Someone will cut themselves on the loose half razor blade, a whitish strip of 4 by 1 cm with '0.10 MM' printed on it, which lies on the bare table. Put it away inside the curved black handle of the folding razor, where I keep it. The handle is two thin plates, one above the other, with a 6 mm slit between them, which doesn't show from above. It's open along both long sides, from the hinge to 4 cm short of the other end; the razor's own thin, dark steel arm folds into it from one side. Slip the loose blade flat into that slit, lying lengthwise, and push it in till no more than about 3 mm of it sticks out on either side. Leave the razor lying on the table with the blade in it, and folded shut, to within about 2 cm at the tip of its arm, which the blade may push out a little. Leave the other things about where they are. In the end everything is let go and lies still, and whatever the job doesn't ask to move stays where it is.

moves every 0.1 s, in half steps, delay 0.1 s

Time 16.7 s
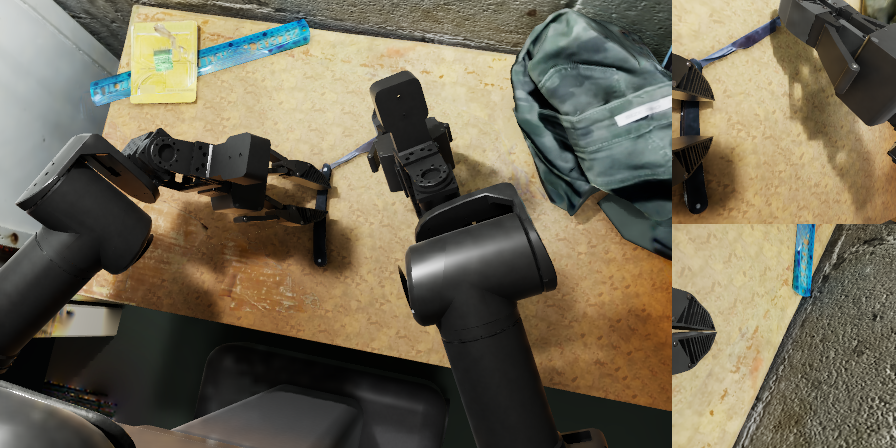C578 R490705324472567568593500538000e528656203 L470710294570571493489500401030e372655233

R493516506e515496513
R495514503 L500504500
R494512501
R495512503
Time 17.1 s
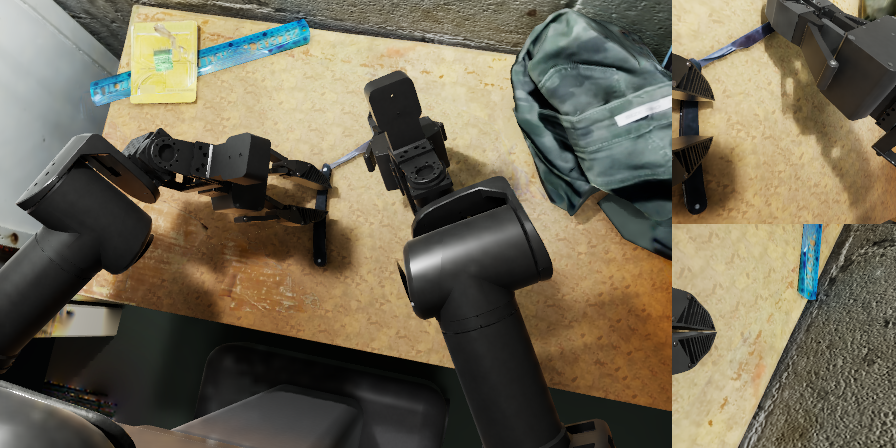C578 R489707325471568568592500539000e529655205 L470710294570571493489500401030e372655233

R495512503498498500500
R495512503e513496512 L500504500
R497506503e512496508
R500504502 L498504500
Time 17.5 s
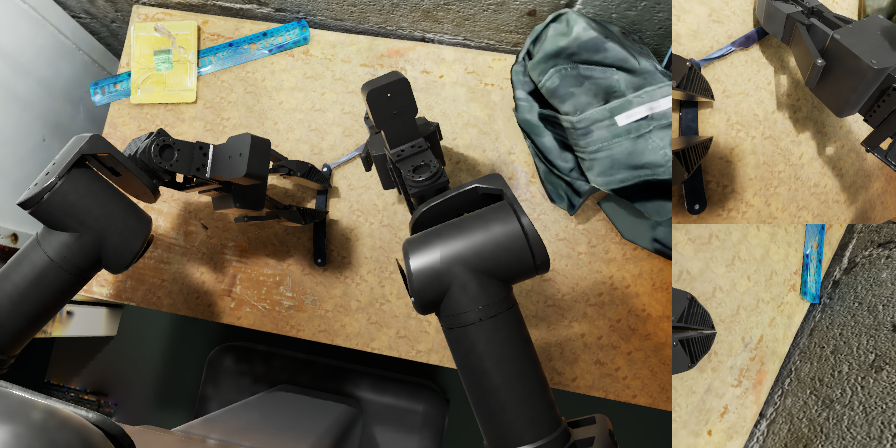C578 R488710325471568567592501540000e530655206 L470710294571571493489500401030e373655233

L498504498
L498504498
L498504500
L498504500
L498504498
L498504498
R500506498 L498504500
R499512496500498500500 L498504498
R504514489500496500500 L498504498
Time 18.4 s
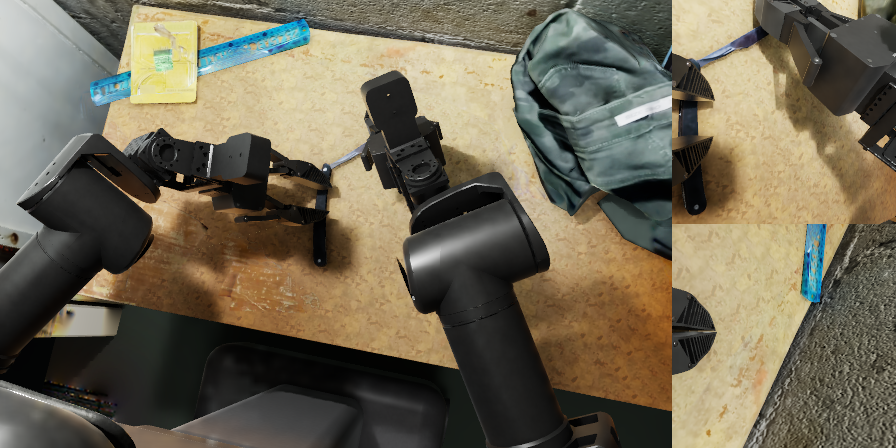C578 R488710325470568567592500540000e531655206 L470710294571570493489500401030e373655233

R513514483 L498504500
R522510471500492498500 L498504500
R526506461500488500500e545484472 L498504498
R531502446500486500500 L498504498
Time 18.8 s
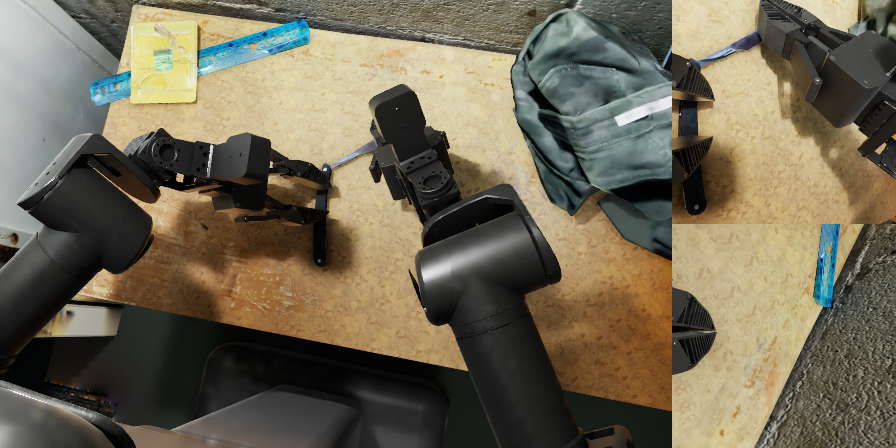C578 R491712320467568566589500546000e536653202 L470710294571570493489500401030e373655233

R529502434498484500500 L498504498
R517500457498492500500 L498504498
R509500455500492500500 L498504498
R503498438500486500500 L498504498
